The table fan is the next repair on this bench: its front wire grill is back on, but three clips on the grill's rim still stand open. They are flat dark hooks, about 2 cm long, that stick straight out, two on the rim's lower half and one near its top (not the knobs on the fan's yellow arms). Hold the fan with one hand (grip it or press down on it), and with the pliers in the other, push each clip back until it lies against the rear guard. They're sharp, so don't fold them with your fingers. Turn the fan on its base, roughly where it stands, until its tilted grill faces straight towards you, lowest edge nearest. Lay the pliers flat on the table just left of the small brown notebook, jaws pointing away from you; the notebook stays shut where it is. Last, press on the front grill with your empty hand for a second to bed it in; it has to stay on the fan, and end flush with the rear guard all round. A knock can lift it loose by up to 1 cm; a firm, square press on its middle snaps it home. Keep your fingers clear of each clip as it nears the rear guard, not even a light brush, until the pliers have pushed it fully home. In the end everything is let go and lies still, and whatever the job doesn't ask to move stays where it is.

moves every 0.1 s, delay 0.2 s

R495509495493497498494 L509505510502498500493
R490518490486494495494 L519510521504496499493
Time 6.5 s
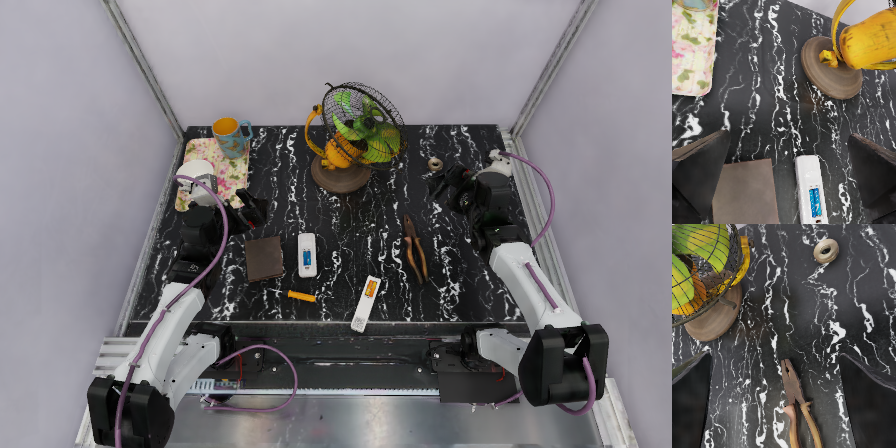C559 R567688389494539592590543488100 L442685377514524596591459497100

R491517490486495495495 L518508520505497499494
R488516489484492494494 L520508526507495498492
R486513488483491493494 L517499530511492497493
R488507491487492494500 L514485527514492496495
R486511489484491494494 L520488529514493496493
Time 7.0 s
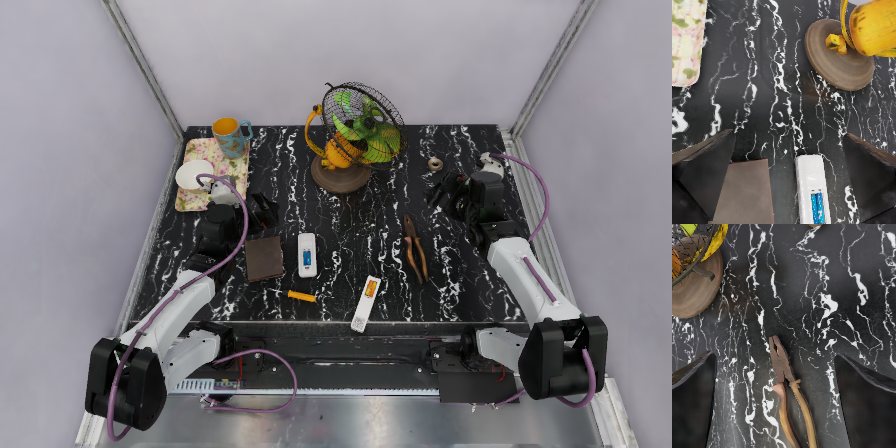C559 R566695385493553584592537484091 L448695382513529595592462499089

R487515486482490493495 L518487530515491495493
R489510489486491494500 L515485526514493495494
R488512488484490494494 L519489528513493495492
R488514485482490493495 L520482532516492494493
R489508490486491495500 L519478529515493494495
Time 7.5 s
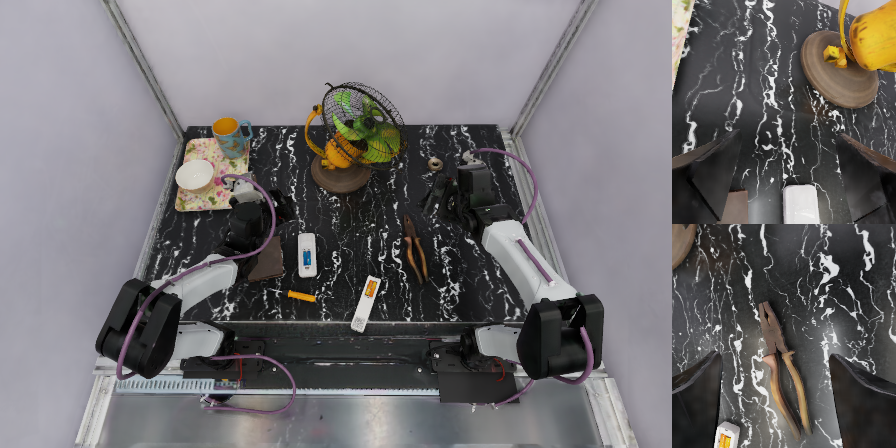C559 R562702381491570571595527486084 L456701391507525597593463502079

R488511488484490494500 L523480532515494494492
R489514484482489493500 L523476534517492493492
R490508488486491495500 L520474530516493493495
R490511487484490494493 L524482530515494493493
R491513484482490494493 L523483531515493493493
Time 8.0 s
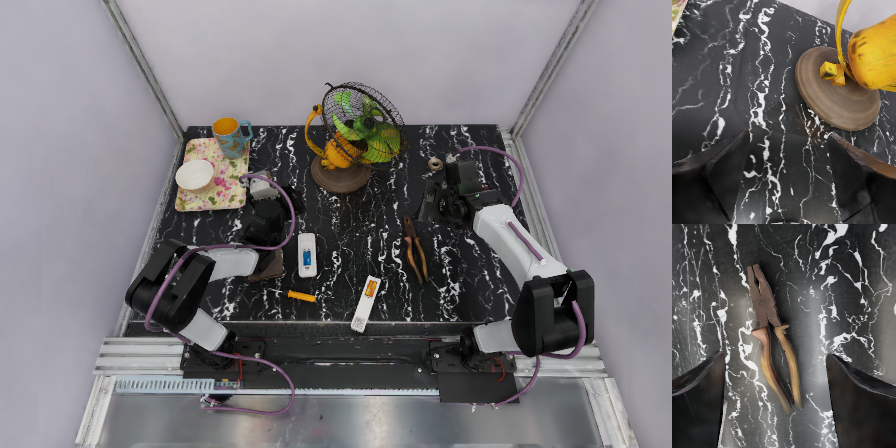C559 R559709377490584553598518490079 L463705400501518598593463505067

R492508489485491495494 L519480528514494493495
R490512487483490494500 L523485529513494494492
R491514483481489494500 L523486529513494494493
R492508487485490495500 L521483526513495495494
R492511486484490495500 L519489527511495496500
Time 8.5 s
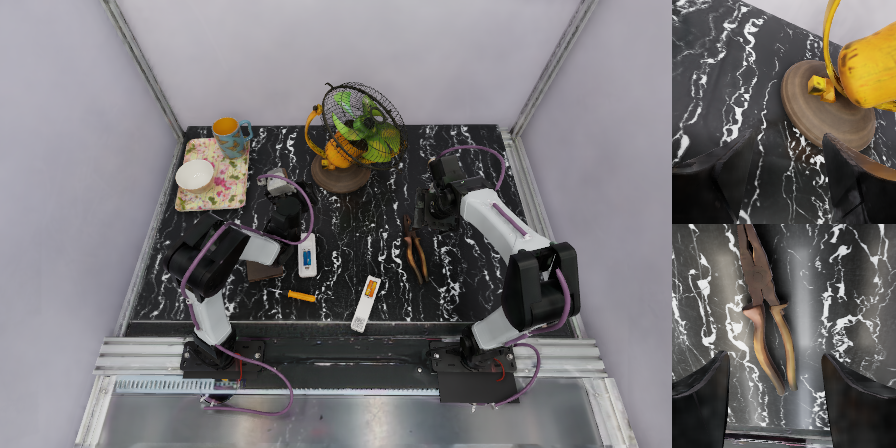C559 R557715373492593535599510496072 L471708409496510599592460508056

R494509485485491495500 L514489525511495497500
R493508486485490495500 L513487528511495497500
R494505489489492496500 L511488520509496498500
R495503489490493497500 L508488516508497498500
R496501491491494497500 L507486515508497498500
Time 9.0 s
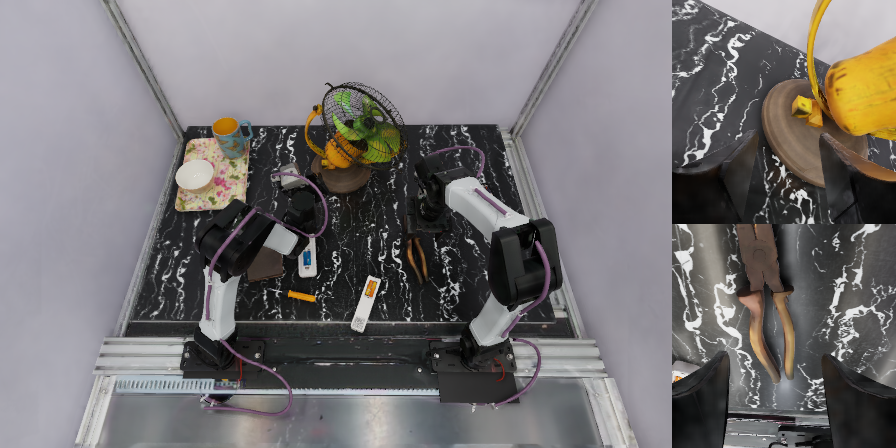C559 R555721369496599516600504505072 L477711419491502600590457509053

R495501492491494498500 L508487517508498498500
R495502492491495498500 L507490515506498499500
R496502491492495498500 L505491513505498499500
R496500492493495498500 L504489513505498499500
R496499493493495498500 L503489513506498499500
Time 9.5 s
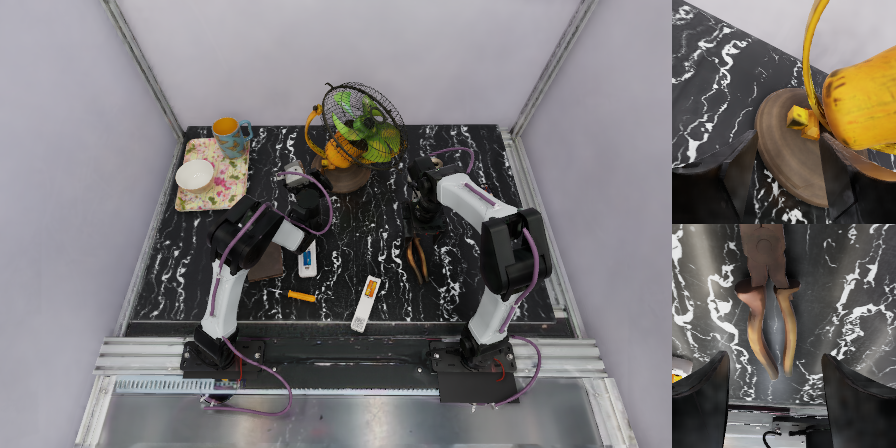C559 R554724368498600507600501509072 L479712423488499599589456510053

R496499494493495498500 L503491513505498499500
R496498495494496498500 L502491511505499499500
R497497495496497499500 L502490508504499499500
R498496495497498499500 L502488506504499499500
R498495496497498500500 L501487506504499499500
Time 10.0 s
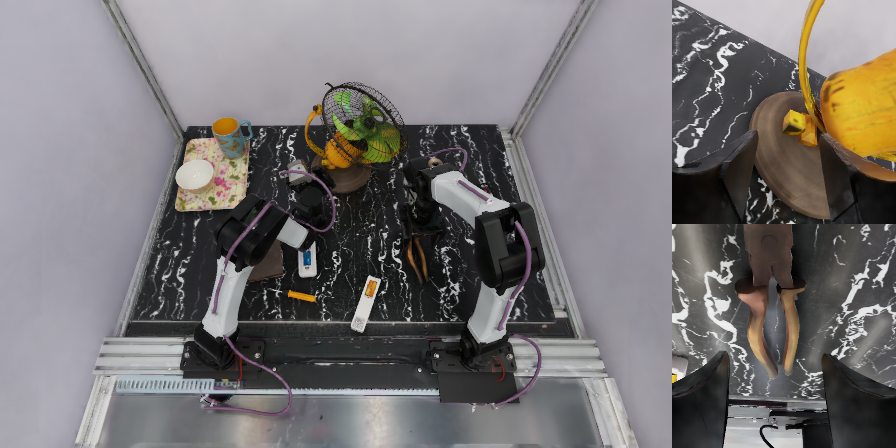C559 R553726367500600502599500512072 L480713426487497599589456510053

R498495496497498500500 L501488505504499500500
R498495496497498500500 L501488505504499500500
R498496496 L501490504504500500500
R498498497 L500494503
R499499497 L500498501
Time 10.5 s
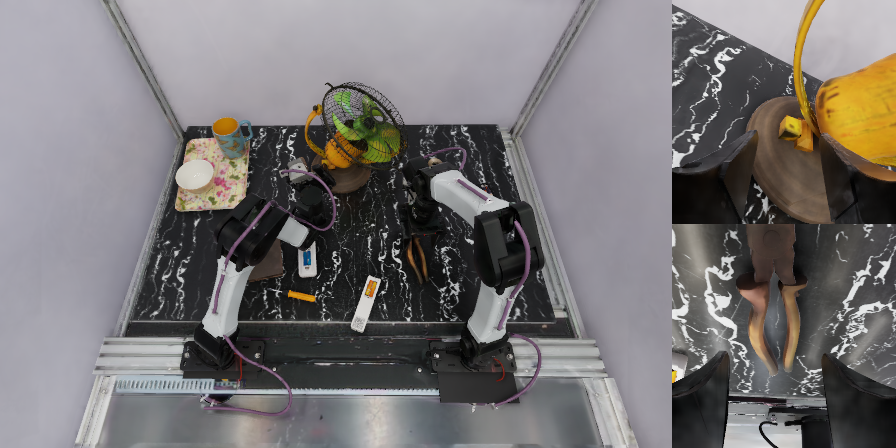C559 R553725366500600501599500513072 L480711427487495599589455510053

hold
hold
hold
hold
hold
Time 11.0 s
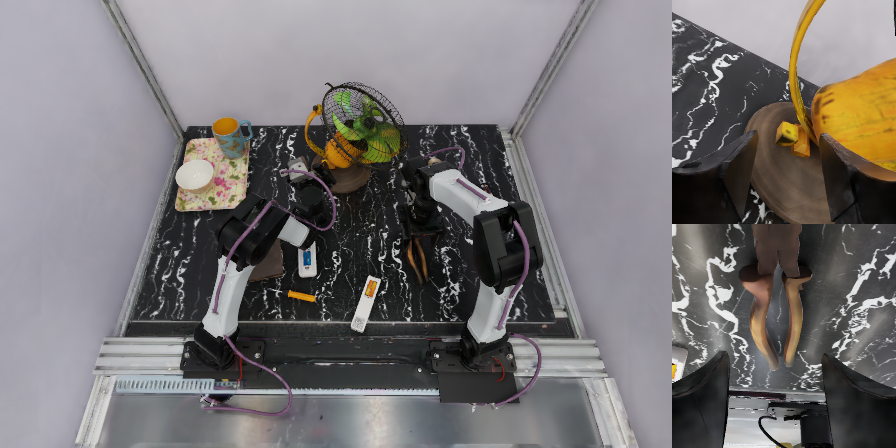C559 R553724365500600498599500514072 L480710428486493599589455509053

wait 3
R500511500501501500500 L499497511
R499521499501503500500 L498493523
R499528498 L497492531
R500533496 L498496533
R500531498 L500504528495502502500
R500527500 L503510525494503502500
R499519501 L504512522494504502500
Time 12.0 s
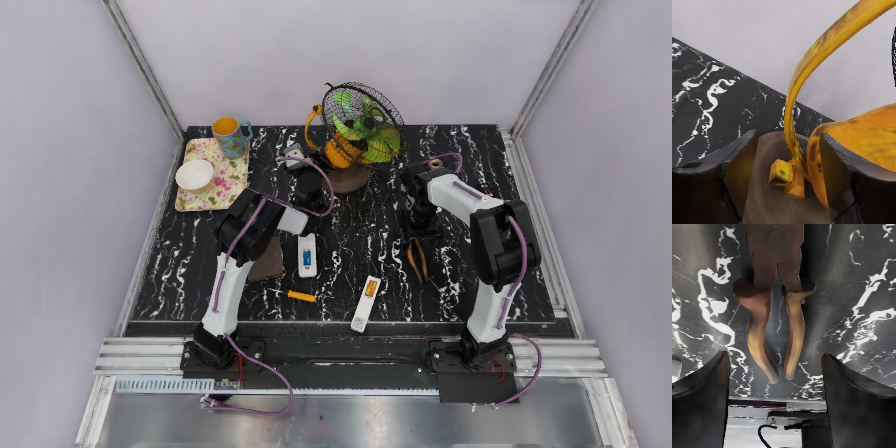C559 R553730364500600498599500514072 L477704437483489598587452510053

R500513500 L504511520495504502500
R500508499 L504511513495503501500
R501507497 L505510506496503501500
R501507496499502499460 L507509501496503500460
R501507495499502499460 L507508500497503500460
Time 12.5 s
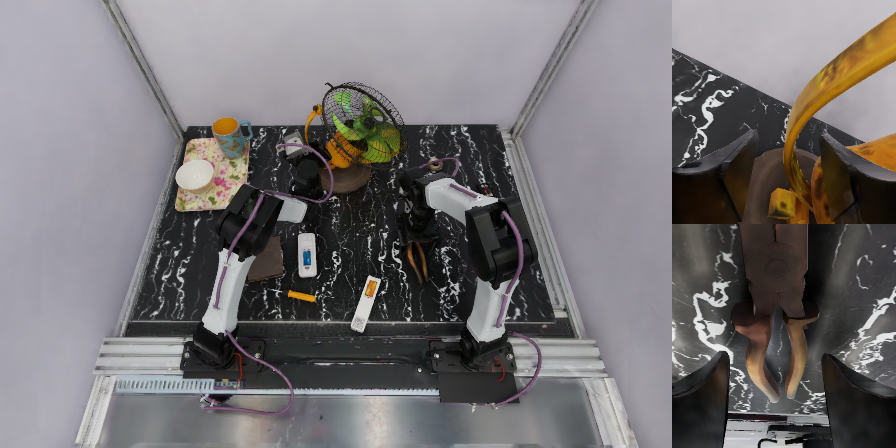C559 R552734365500600499599501514072 L476704445483491598588454511053

R501506496499502499460 L507507499497503500460
R501505496499501499460 L506506499498503500484
R501505496499501499460 L504508499497502500491
R501505496499501499460 L503508499497501501492
R501505496 L502508499497501501492
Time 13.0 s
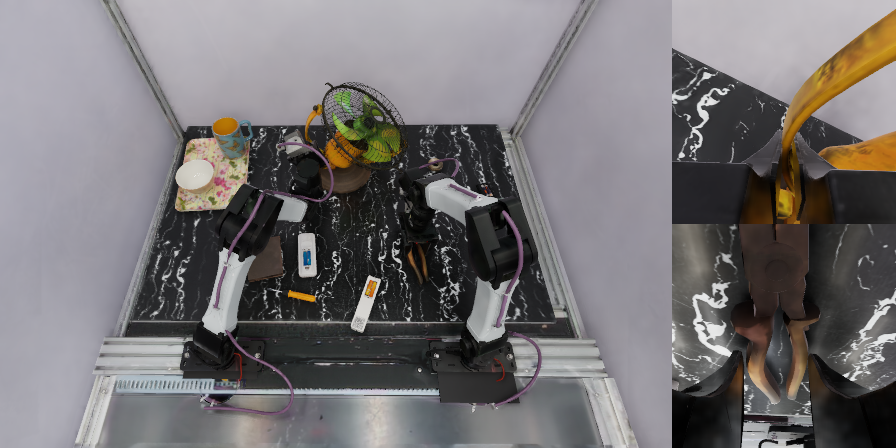C559 R552735365499600499599501513050 L477704446485491598588453509009

R501505496 L502508499497501501492
R501499496499503499490 L501508499497501501492
R501493496499504499490 L501508499497501501492
R501492496499511499490 L501508499497501502492
R501492496499518500490 L501508499497501502492
R501492497500523500490 L501507499497501502492
R502493498500527500490 L501507499497501502492
R503493498500529499490 L501507499
